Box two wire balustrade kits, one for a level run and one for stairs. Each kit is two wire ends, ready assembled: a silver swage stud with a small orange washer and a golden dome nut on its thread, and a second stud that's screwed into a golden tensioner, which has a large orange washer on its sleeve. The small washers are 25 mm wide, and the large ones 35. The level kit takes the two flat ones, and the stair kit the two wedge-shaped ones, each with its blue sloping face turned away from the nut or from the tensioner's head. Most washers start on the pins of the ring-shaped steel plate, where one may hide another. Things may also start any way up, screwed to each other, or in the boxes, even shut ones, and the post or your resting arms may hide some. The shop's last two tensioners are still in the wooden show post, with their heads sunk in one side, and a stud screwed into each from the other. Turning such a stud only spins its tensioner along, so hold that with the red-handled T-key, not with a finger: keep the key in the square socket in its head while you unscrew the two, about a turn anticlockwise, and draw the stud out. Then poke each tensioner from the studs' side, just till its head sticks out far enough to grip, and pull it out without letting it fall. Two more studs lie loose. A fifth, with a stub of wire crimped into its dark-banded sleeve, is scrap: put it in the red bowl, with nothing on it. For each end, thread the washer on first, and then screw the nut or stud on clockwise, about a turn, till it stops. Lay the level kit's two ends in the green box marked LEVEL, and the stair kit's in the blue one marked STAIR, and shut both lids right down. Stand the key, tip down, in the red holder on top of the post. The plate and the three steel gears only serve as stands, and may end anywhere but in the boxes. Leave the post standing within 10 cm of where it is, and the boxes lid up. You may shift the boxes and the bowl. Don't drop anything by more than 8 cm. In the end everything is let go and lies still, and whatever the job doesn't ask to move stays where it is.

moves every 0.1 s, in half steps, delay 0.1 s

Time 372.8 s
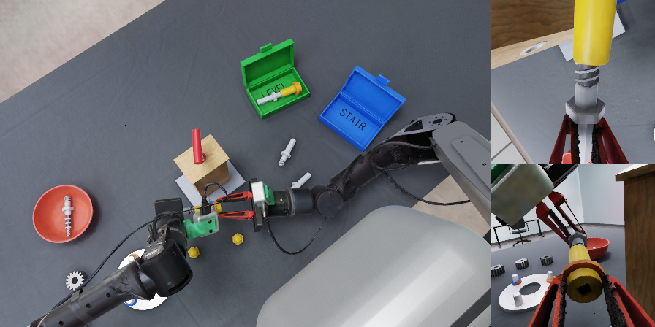C574 R485700280401487491488524596025 L462700280486586549505550413014

R501502506404482487490
R502502504410482486490
R501504506413484486490
R499502504416484488490
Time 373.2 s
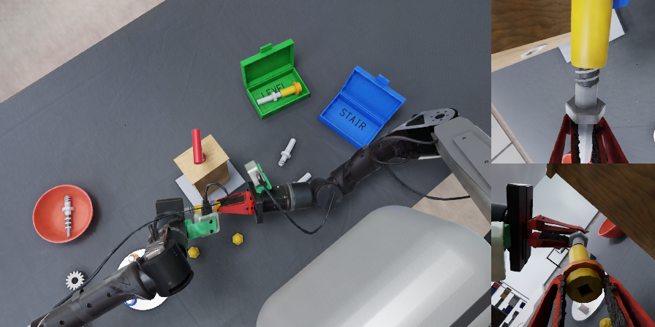C574 R485700280402489486483583554025 L462700280487586549505550413014

R499502502416484488490
R498504499417484489490
R500506497417486489490
R498506499417486489490
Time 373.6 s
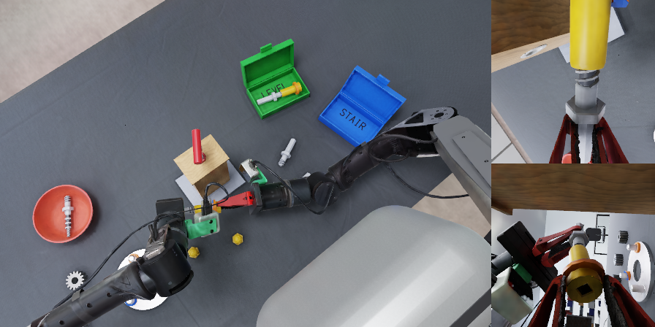C574 R485700281403487482488599491025 L463700280487586549505550413014

R500504500416484488490
R500502500427486490490
R500502500440490492490
R501502498468496496490
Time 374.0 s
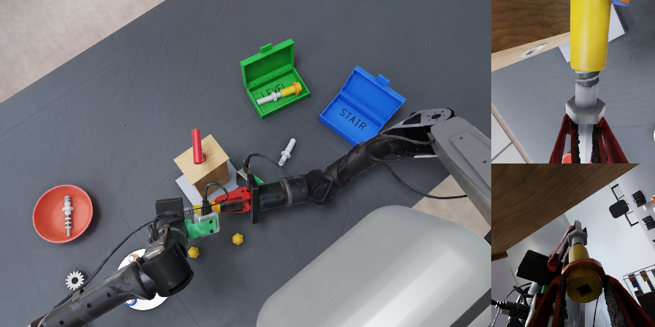C574 R485700281404484479500579439025 L462700280487586549505550413014

R501502498490500500490
hold
hold
hold
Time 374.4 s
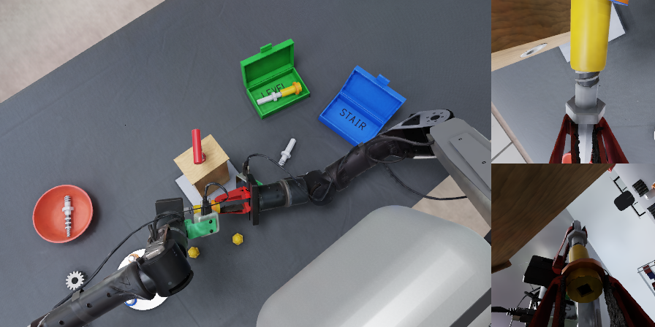C574 R484700281404483479502573432025 L462700280487586549505550413014

hold
R501502498461494495490
R501502498423486489490
R500502497409484488490
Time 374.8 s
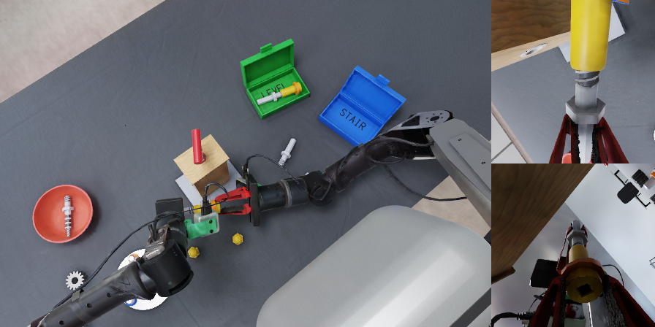C574 R485700280404482479507557418025 L462700280487586549505550413014

R498502499406484488490
R498502496403482488490
R498502496401482487490
R500502497443490492490
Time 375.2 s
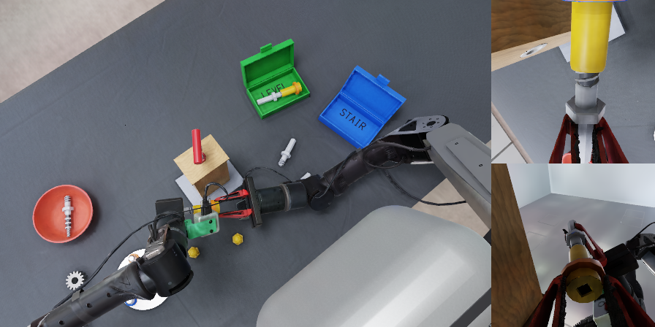C574 R484701280405477481522490403025 L462700280487586549505550413014

R500500500484498498490
hold
hold
R502500501498500499525
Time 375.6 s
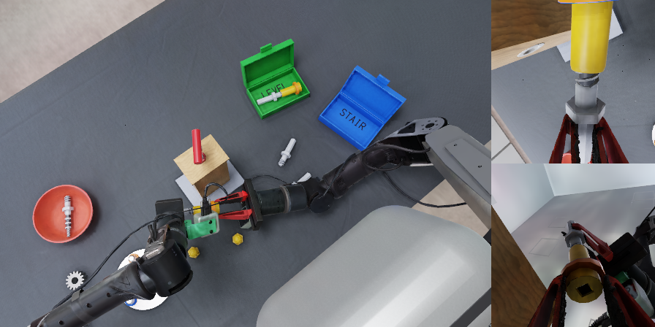C574 R484701280405476482524475406025 L462700280487587548505549413014

R502500501498500499525
R502502501500500500519
R499502502
R500500500
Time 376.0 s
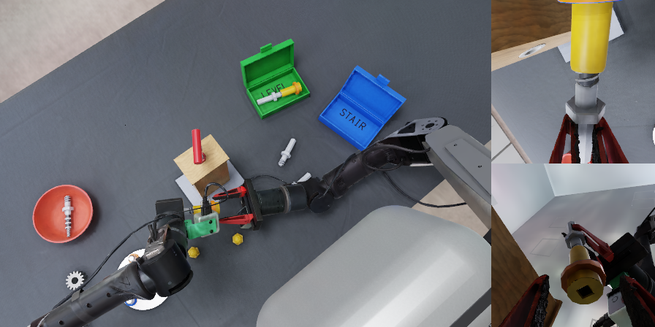C574 R484701280404476482524474406048 L462700280487586548505549413014

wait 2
R502498501529506505500
R500498503560510508500
R500498503581514509500
R499498504596518513500
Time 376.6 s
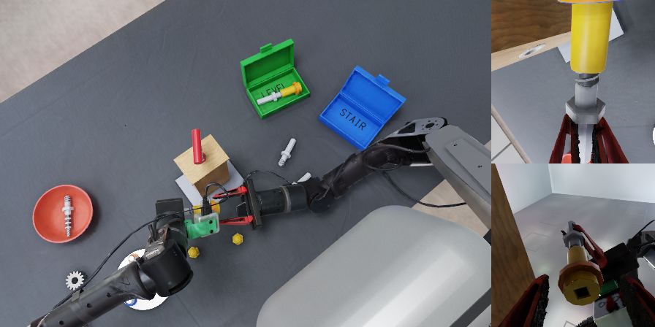C574 R484701279404478481519503402048 L462700280487586548505549413014

R501496506596518513500
R501498506594518512500
R502496504590516511500
R500498503588516510500
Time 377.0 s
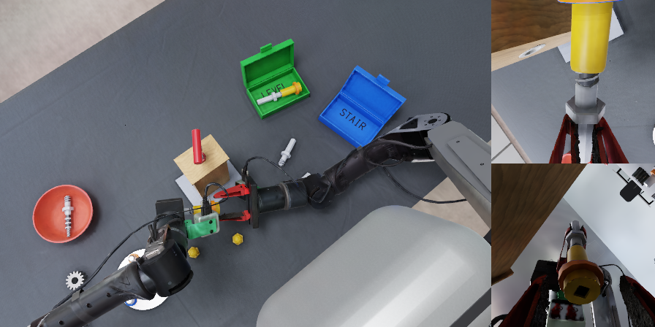C574 R484701280404482480502568427048 L462700280487586548505549413014

R500496503585514510500
R500496503583514511500
R502496504583516511500
R500496503583516511500
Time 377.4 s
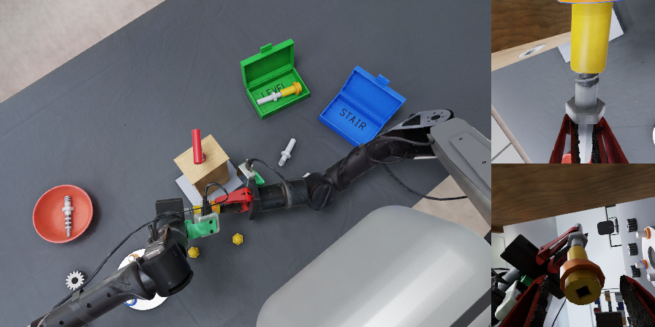C574 R484701280403486482489598483048 L462700280487586548505549413014

R503496500583516511500
R503496500583514511500
R502496497584516512500
R500496497586516513500
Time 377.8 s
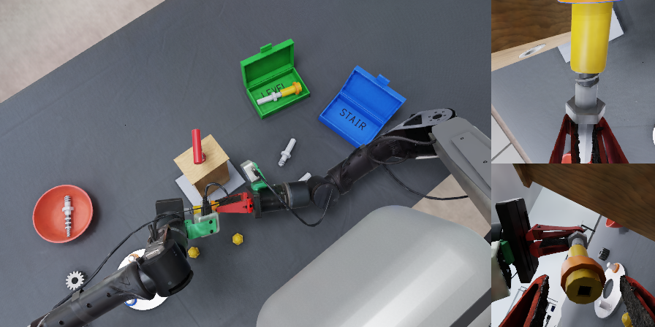C574 R484701280402488485483587547048 L462700280487586548505549413014

R499496494587516511500
R502498494589518513500
R501500496593518513500
R501502496599518513500
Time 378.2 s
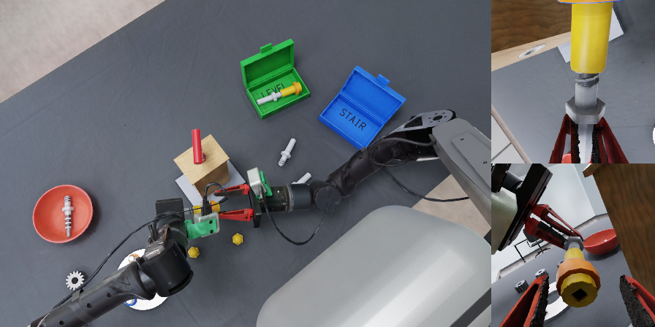C574 R484700281401487491487535593048 L462700280487586548505549413014

R500502493600518514500
R500500493600518514500
R500504493600520514500
R499504494600520514500
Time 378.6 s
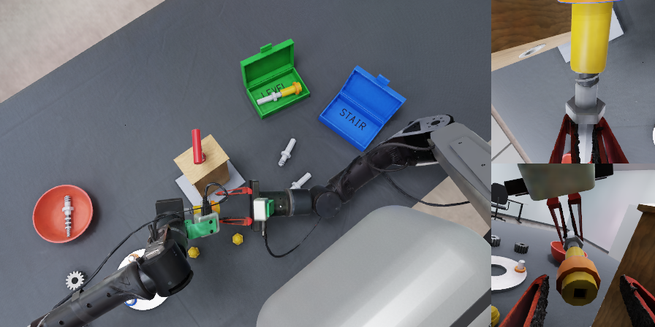C574 R485699281402483493500460592048 L462700280487586548505549413014

R499506494599518513500
R499504494600518514500
R498502496600520514500
R498504496600520514500
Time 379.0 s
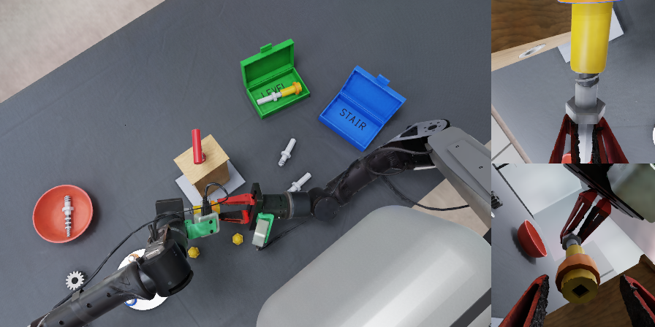C574 R485700280403478492518409538048 L462700280487586548505549413014

R498502496586516513500
R498504499571512509500
R497502500538506504500
R497500500510502500500
